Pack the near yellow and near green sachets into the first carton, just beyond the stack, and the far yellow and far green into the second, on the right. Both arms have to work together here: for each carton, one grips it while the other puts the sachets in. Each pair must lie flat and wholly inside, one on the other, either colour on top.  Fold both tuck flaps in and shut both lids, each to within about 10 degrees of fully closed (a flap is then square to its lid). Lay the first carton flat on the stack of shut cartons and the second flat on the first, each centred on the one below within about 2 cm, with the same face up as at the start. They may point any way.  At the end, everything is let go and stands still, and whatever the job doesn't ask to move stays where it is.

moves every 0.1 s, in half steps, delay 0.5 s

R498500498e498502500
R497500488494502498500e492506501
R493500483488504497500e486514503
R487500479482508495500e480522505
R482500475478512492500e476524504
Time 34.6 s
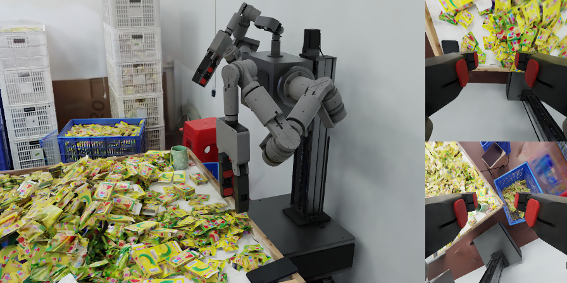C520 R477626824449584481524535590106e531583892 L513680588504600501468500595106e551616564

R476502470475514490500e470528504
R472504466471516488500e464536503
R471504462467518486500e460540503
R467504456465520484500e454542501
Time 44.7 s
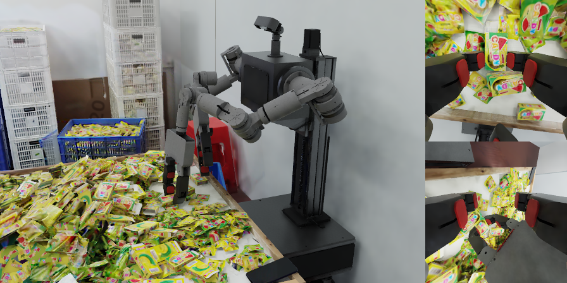C520 R488687676512572432512431429106e472654800 L452717666486599494453499588047e519619630

L500500500500500500495
L500500500500500500495
L500500500500500500495
L500500500500500500509
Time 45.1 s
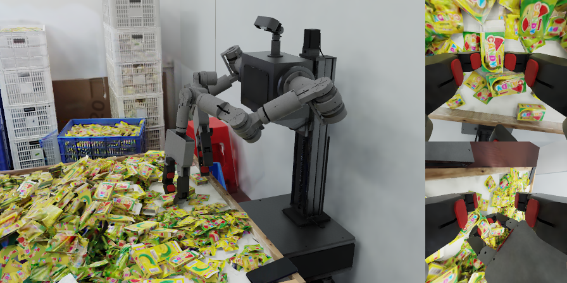C520 R488687676512572432512431429106e472654800 L452717666486599494453499588030e519619630

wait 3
L500504500
L500510500
L500510500
L500510500
L498506500
L500502500500500500495
L500500498500500500495
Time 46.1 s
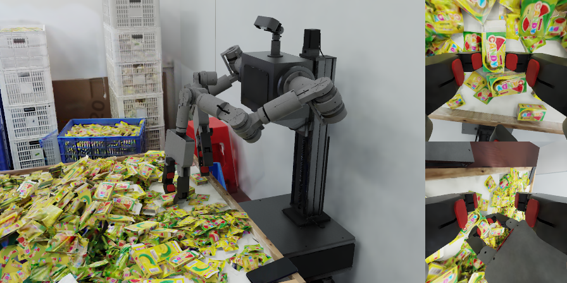C520 R488687676512572432512431429106e472654800 L452718666486599494453499588029e519619630

L500502498500500500495
L500502500500500500495
L500500500500500500509
L504490496
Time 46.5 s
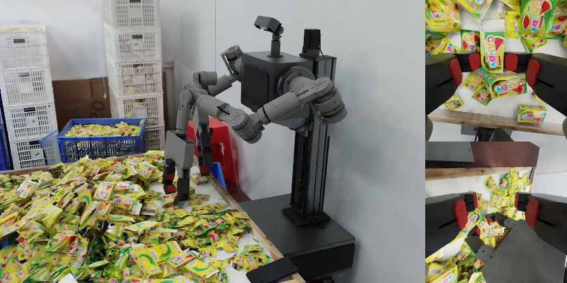C520 R488687676512572432512431429106e472654800 L452719667486599495453498588023e519620630

L509478493
L508462495
L504448496e499494508
L500468498e501500510
L500492500
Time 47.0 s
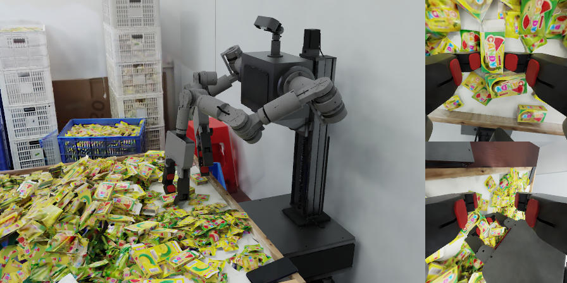C520 R488687676512572432512431429106e472654800 L452719667486599494454498589023e519620630

hold
hold
hold
L498486496496538498500
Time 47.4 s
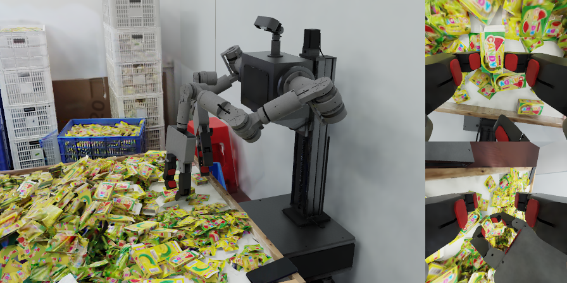C520 R488687676512572432512431429106e472654800 L453712664486599494453499588023e519619629

L497470492494576496500
Re521514481 L497468490492588495500
Re528518478 L497470492492590495500
L497474490494590496500e499490488
L497478490494588496500e501496490
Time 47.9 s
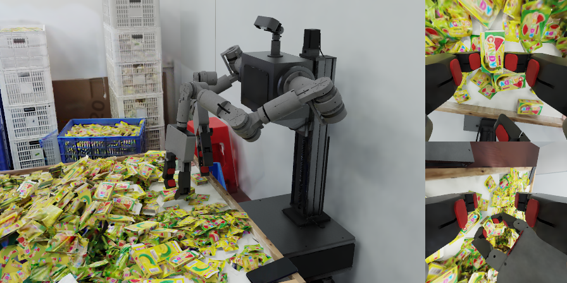C520 R488687676512572432512431429106e473654799 L453711664486599494458500591023e519618628

L497480490494588498500
Re528516476 L497484490494588500500
Re530516474 L497486488494588500500
L497486492494590500500
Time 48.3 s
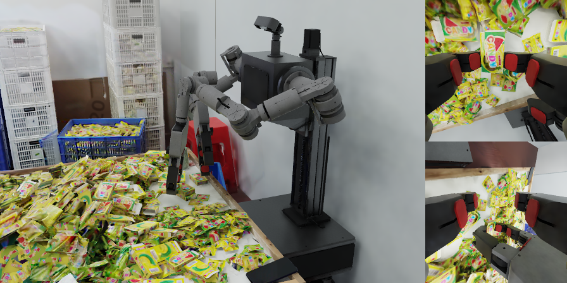C520 R488686675512571431512430430106e475656797 L453704664487599498523505597023e518613624

L495488492496590500500e500494498
L497488492496588500500e500498502
R491506481502514500500e534516468 L495488492496588502500
R481512463500530500500e549520453 L497492490496588504500
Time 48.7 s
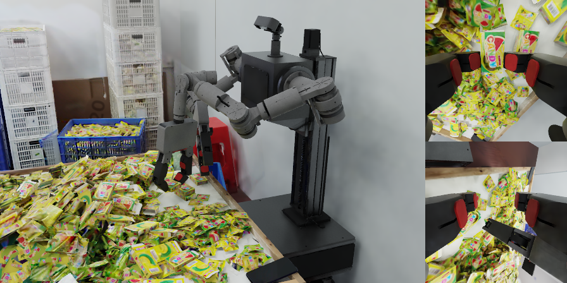C520 R488686675512571431512430430106e477657796 L452700661489599502578508562023e517611621

R477512456500534500500 L497494490496588504500
R477512452500534500500 L497494490496588504500
R477512454500534500500 L497496492498590504500e500498498
R475510454498534500500 L497500492498590506500e500502502
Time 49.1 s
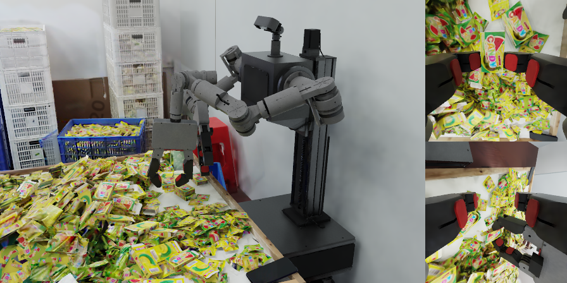C520 R487686674510572431511430429106e479658794 L451698658491599505600509499023e517608619

R479514456500532500500 L497506490497590508500
R479516460500530502500 L497510490498588506500
R484522473500522502500e493488483 L496520496498574506500
R491528483500514500500e476488500 L496528496500560506500
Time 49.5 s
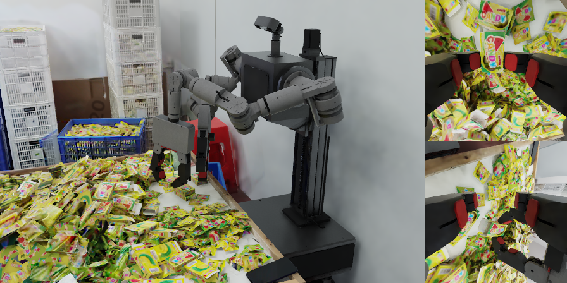C520 R482690666493572431493431428106e488661785 L451697657493599508576511436023e517605617

R496538494 L498538498500532502500
R498542498 L500548500500510500500e504538506
R500524500 L502530500e504530504
R500506502e494498504 L500508496
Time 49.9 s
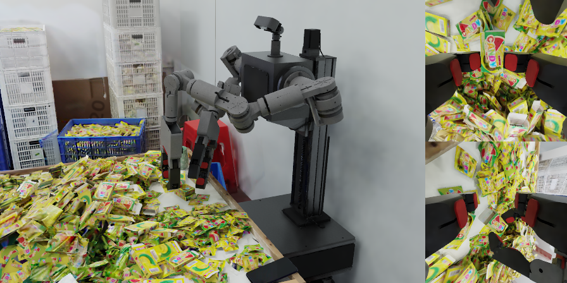C520 R478693657478572434478430432106e494661777 L450698655494599511521512403023e517605616

Re492496501
hold
hold
hold
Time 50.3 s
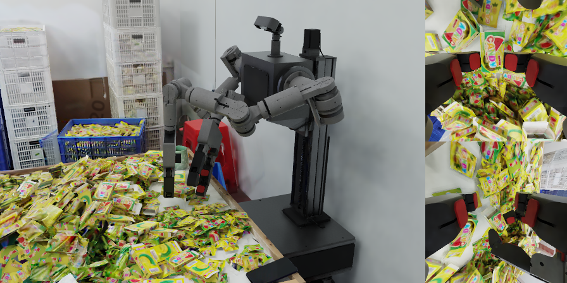C520 R478701655475572435475431433106e492661779 L450707653495599511500511401023e518609616

R500512500504500498500
R502528502506498496500
R504524504
R501516508502500498500
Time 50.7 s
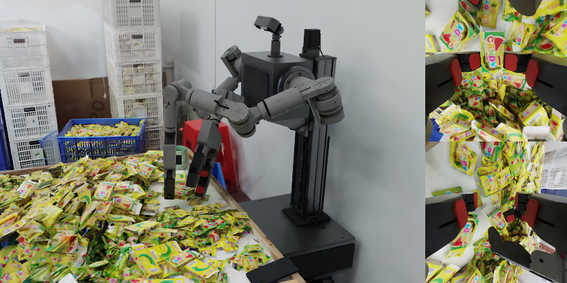C520 R477701655474572435475430433106e491660780 L450708653495599511500511401023e518610616

R503510508
R503510510
R508506501500484500500
R513500491500466500500
R515500489500462500500
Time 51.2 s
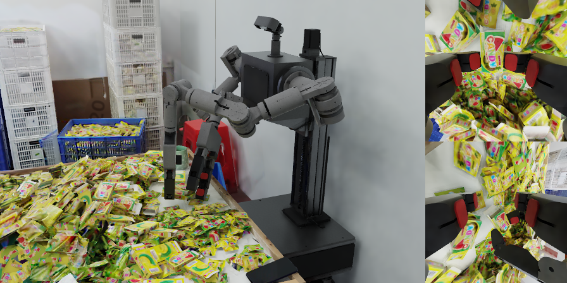C520 R477705656476574437474433431106e491660780 L450708653495599511500511401023e518610616

R517500491500462498500e477492514
R515500491500462500500e483490507
R517500491500462500500
R517498493500462500500
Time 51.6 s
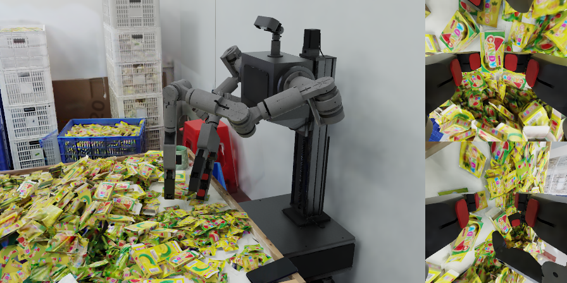C520 R479706656482574435480433429106e489661783 L450708653495599511500511401023e518610616

R515498493500462500500e479474487
R515498493500462500500e488474473
R516498495500462498500
R518498497500460498500
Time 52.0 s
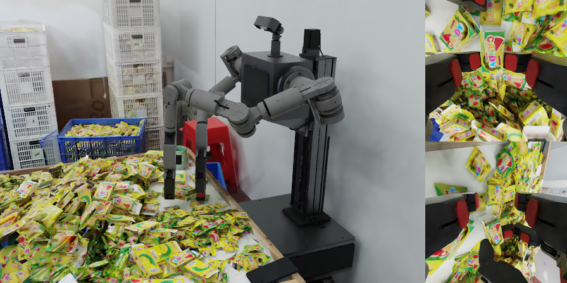C520 R482706653501574432501432426106e482658786 L450708653495599511500511401024e518610616

R518498497500460500500
R517490489500478500500e509474457
R513482485e522496467
R507478492
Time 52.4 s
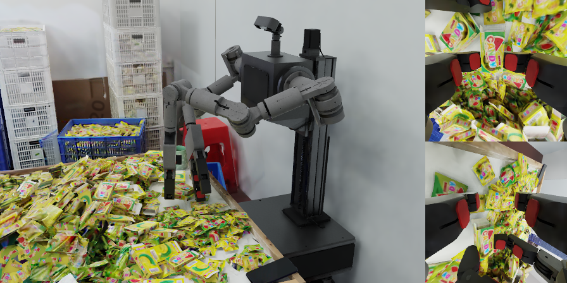C520 R485706652520574436521433429106e477651783 L450708653495599511500511401024e518610616

R504466498
R500480500
R500494500
hold
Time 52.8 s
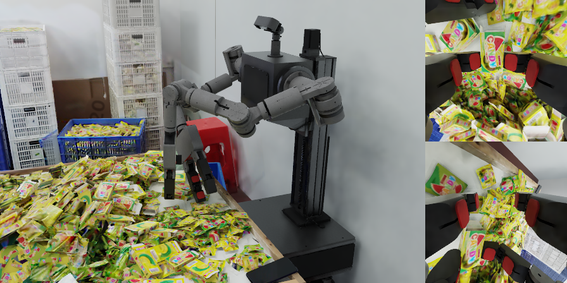C520 R488705651533574442536433435106e474643776 L450708653495599511500511401024e518610616

hold
hold
R490504493500512502500
R479508487500526502500
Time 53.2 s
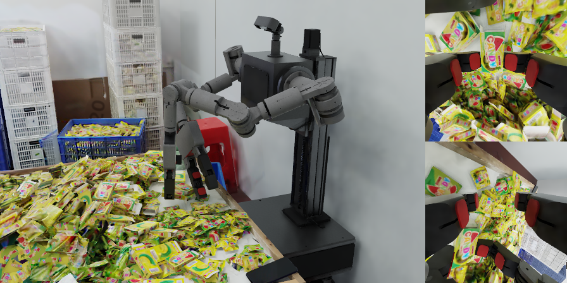C520 R488701650533574441536433435106e475642774 L450708653495599511500511401024e518610616

R479516489500524502500
R481518489498518502500
R490518497500510500500e526526500
R498518504e524518496
R498516506
R498508506
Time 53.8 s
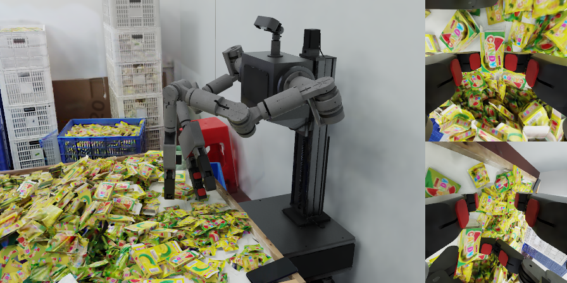C520 R487702649526575439529433431106e477646775 L450708653495599511500511401024e518610616

R501504514
R504502522
R504502524
R504502524
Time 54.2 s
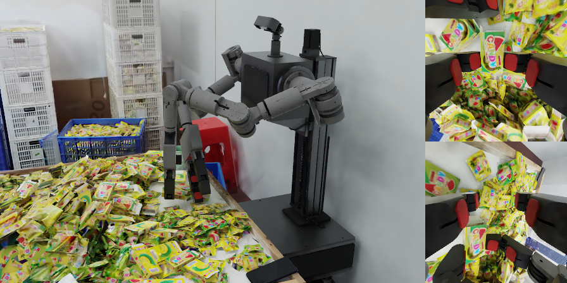C520 R483705648521574437525433430106e481650776 L450708653495599511500511401024e518610616

R505492510e510508499
R504484494e509498485
R506480498498502506500
R510478507495504512500
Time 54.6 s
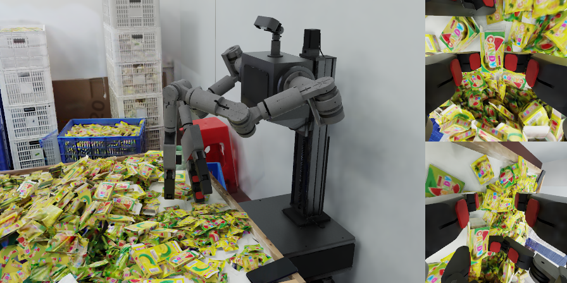C520 R485706651522574437525433430106e482652778 L450708653495599511500511401024e518610616

R513486515493506520500
R519496521490508523500
R520498523490508525500
R523496522490508527500
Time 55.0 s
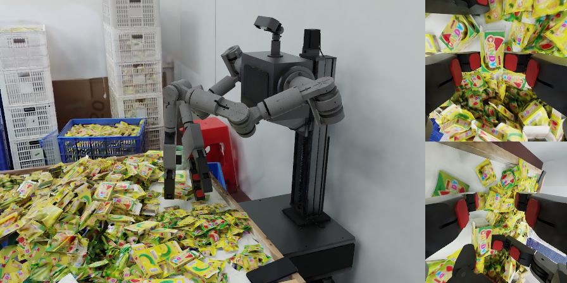C520 R485704653521574436525433430106e483654780 L450708653495599511500511401024e518610616

R511496513495506516500
R502500504
hold
hold
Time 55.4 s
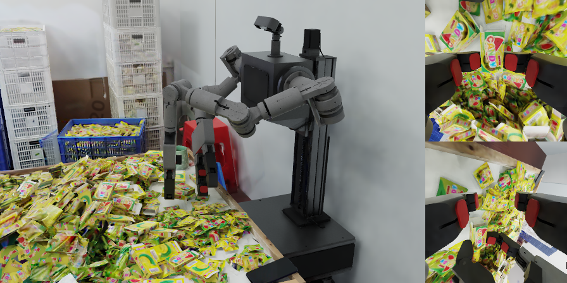C520 R489701656507572431532433433106e489661784 L450708653495599511500511401024e518610616

hold
L505506490500486498500
L511510481500474496500
L509512485502476496500
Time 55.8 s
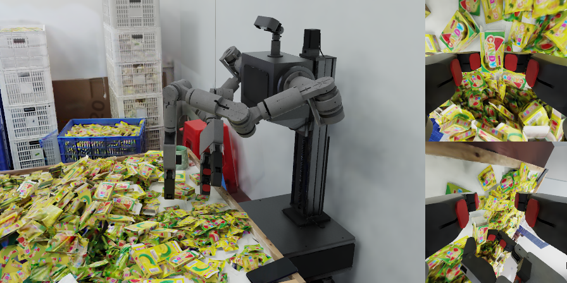C520 R492702658499571429536434434106e494666788 L450708653495599511500511401024e518610616

L505514482502480498500
L495514488500490500500
L484516493500498502500
L482516497500500506500
L484516495498500506500
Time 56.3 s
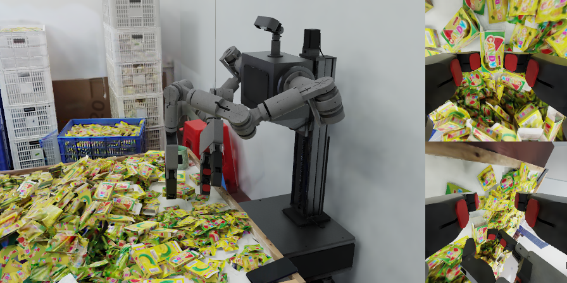C520 R492702658499571429536434434106e494666788 L451708653495599511510512401024e518612614

L490516495497500508500
L492516499497500512500
L496510500497500508500
hold
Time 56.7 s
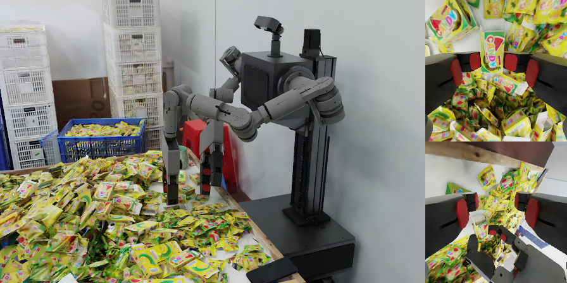C520 R492702658499571429536434433106e494666788 L449711649494599511518512402024e519614612

hold
hold
hold
R497504486498502500500 L506500498
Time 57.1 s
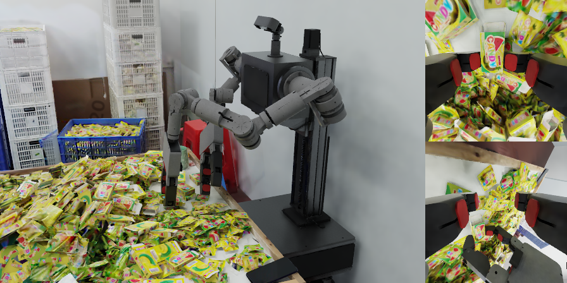C520 R492702658499571429536434433106e494666788 L447714650487599510516512402024e521620609

R492506471498504500500 L512500497
R490506467500506500500 L514500495
R494508468500506500500 L516502495498498500500
R498508476 L516502497e508522503
R503512484e492498501 L516502495e508524503
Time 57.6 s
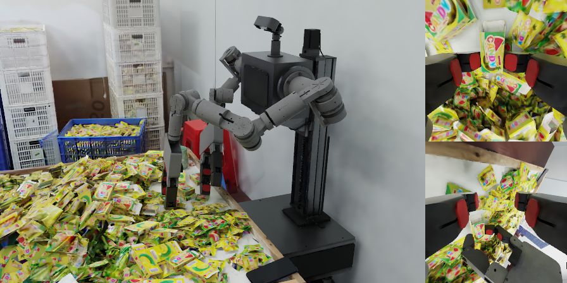C520 R491702658498571429535434433106e494666788 L447714650487599510516512402024e522621609

R503508492e490498505 L508502497
hold
hold
hold
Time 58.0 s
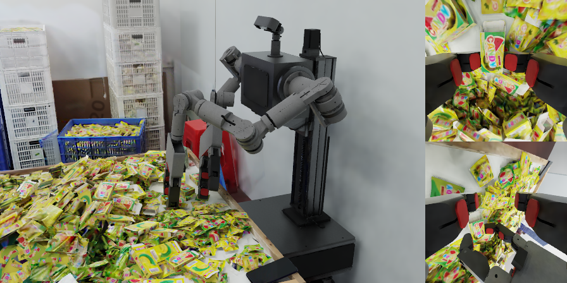C520 R489704652495570429533434432106e496665785 L450714649487599509517511402024e523623607

R504506502
R508512503498500500500
R504510506
R499508510
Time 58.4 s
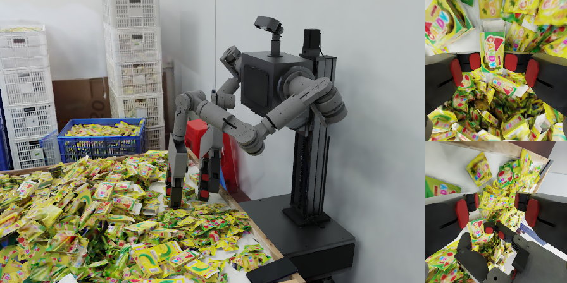C520 R490704650495570429533434432106e495665784 L452715648487599508516511402024e524626607

R497508510
R499508510
R505504508
R512502505
R508502503
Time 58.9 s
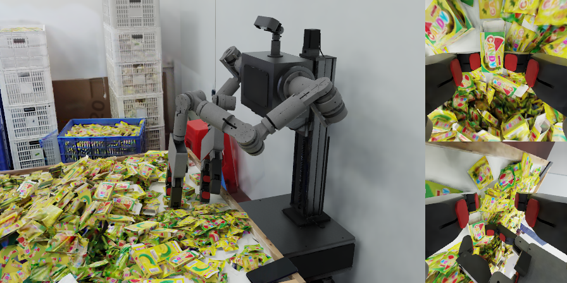C520 R491706651495569428533433433106e496666786 L452715648487599508516511402024e524626607

hold
hold
hold
R494500500 L506500502
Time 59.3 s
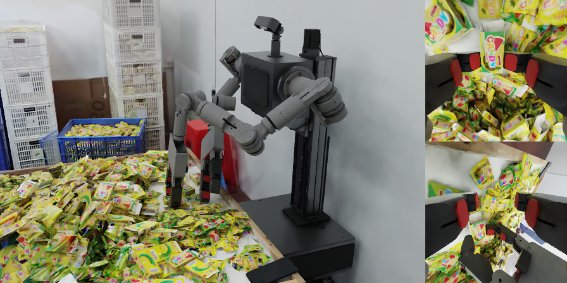C520 R491706652495569428533433434106e496667788 L452715648487599508516511402024e524626607

R486500497 L512500503
R484500495 L512500503
R484500497 L512502503
R490500499 L508500503
hold
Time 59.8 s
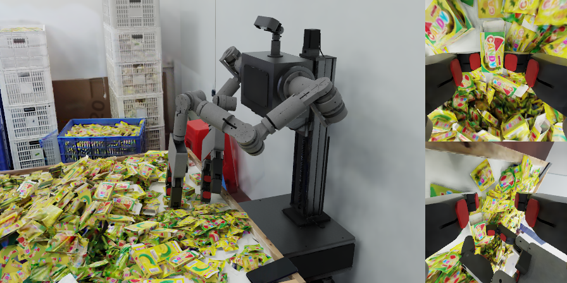C520 R492706652495569428533433434106e496667788 L452715649487599509516511402024e524626607

hold
hold
hold
L502502496498496500500
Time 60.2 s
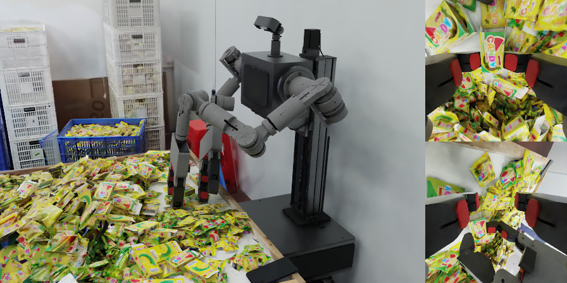C520 R489707651495569428532433434106e495667788 L454715649486599509516511402024e525628606

L503502492498494500500
L503500490500494500500
L505500492500492500500
L502502494
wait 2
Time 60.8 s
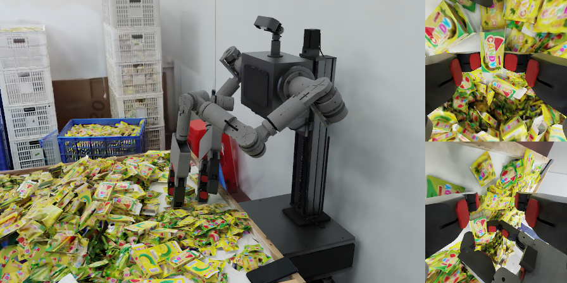C520 R489707651495569428532433434106e495667788 L455715649486599508518510402024e525628606

hold
R490500497
R478500496
R474500494
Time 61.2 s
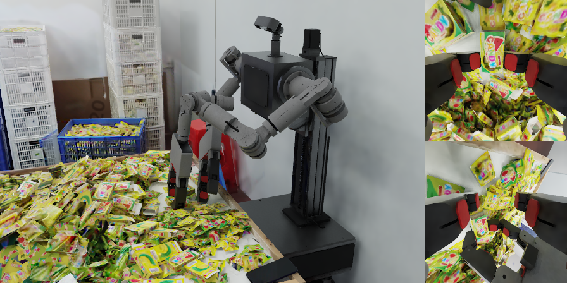C520 R489707651495569428533433434106e495667788 L455715648486599507522510403024e525629605

R476500494
R486498497
R496498498
hold
hold
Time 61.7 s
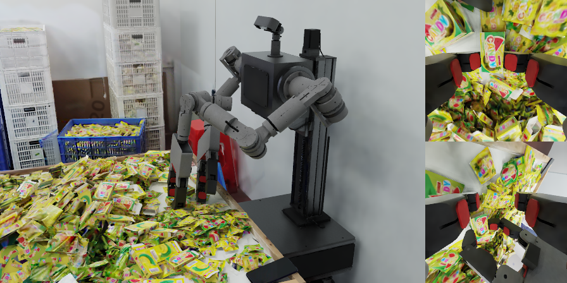C520 R486707651495569428533433434106e494666788 L455715648486599507522510403024e525629605

hold
R494500498 L504500502
R486500495 L506500502
R484498495 L508500503
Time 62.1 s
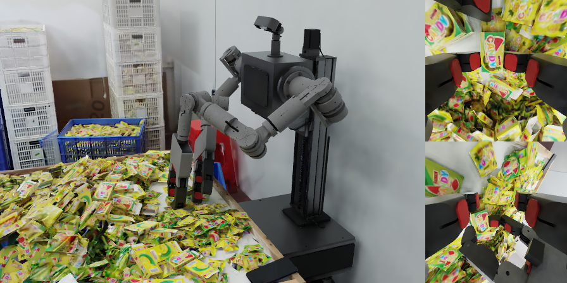C520 R483706650495569428532433434106e492665788 L455715647486599507522510403024e525629605

R484498495 L508500503
R490500497 L504500502
hold
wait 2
R498498496
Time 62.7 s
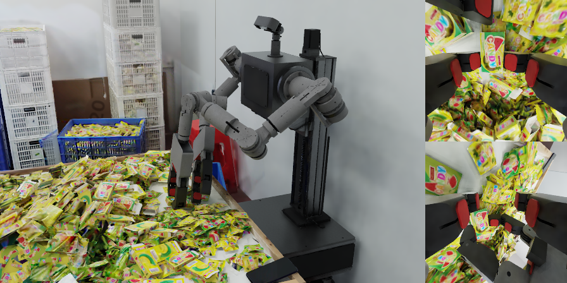C520 R481706649496569428532432434106e491664787 L456715647485599507522510403024e526630605

R496494494
R492494493
R488498493
R494500496
hold
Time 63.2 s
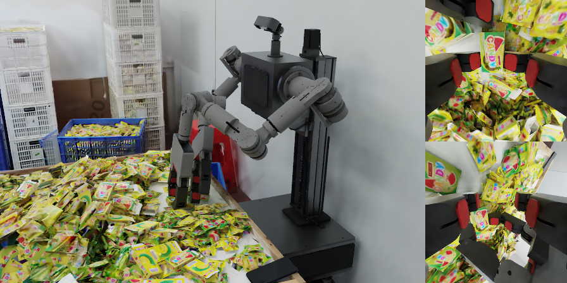C520 R480706649496569428532432434106e490664787 L456715647486599507523510403024e526630605

hold
hold
R506484502
R514468505500502498500
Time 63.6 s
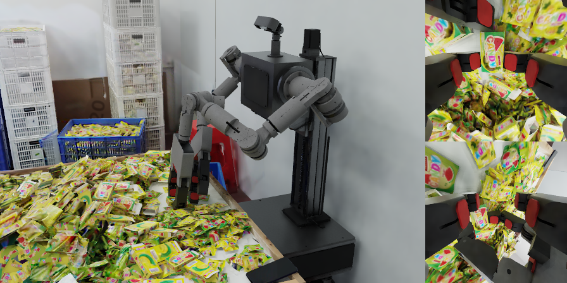C520 R479706648496569428532432434106e490663786 L456715647486599507523510403024e526630605

R516476531501518486500
R516488553502532478500
R518492563502538474500
R517498569504540472500e527518510 L500500500500500500509
R513506551504530478500e511510511
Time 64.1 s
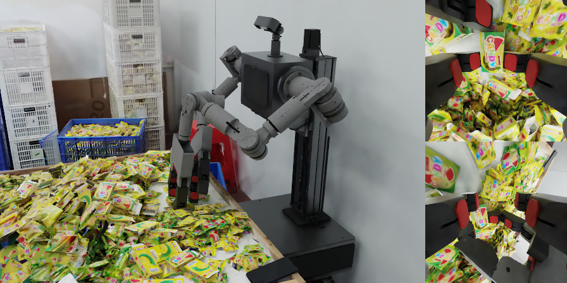C520 R479705649496570428532433433106e490663786 L456715647486599507523510403025e526630605

R508514535501520486500
R505510516500510494500
R502504504
hold
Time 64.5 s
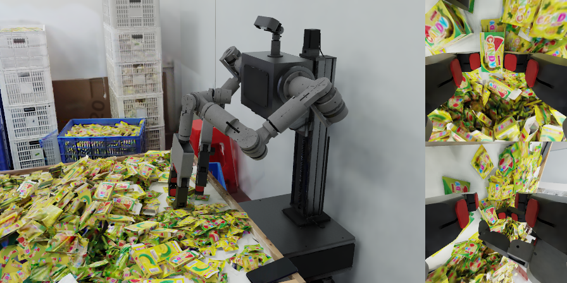C520 R482701659490571431505431428106e496666787 L456715647486599507523510403025e526630605

hold
hold
R504510500
R506520500498500498500
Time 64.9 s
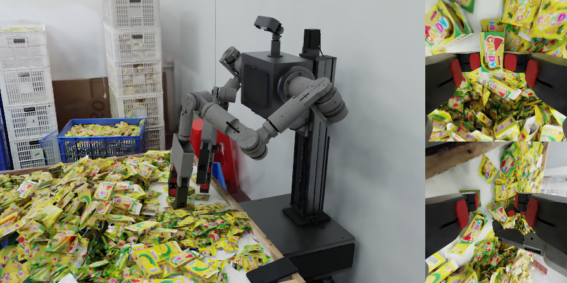C520 R484702665488573433490432428106e499668788 L456715647486599507523510403025e526630605

R504516502
R504510506e489502519
R501506508e485500517
R499506508
R508504495500484500500
R515500483500468500500
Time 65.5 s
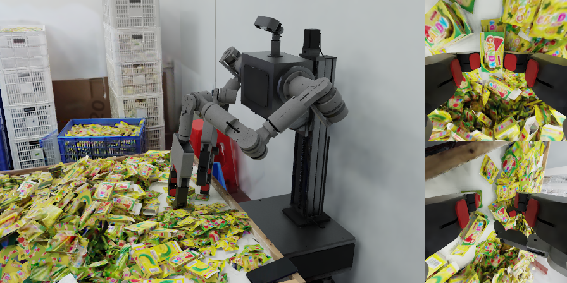C520 R484705666488573432490431428106e499669790 L456715647486599507523510403025e526630605

R519500479500462498500
R519500479500462498500
R513498479500464500500
R510498479500464500500
